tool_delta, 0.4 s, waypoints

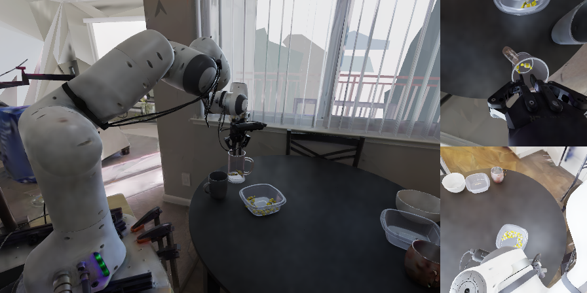R 88 468 1045, 1 100 1, -95 1 -32, 26. Camera 611, 0 38 92, 100 -1 0

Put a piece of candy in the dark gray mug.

R539497448499501508499
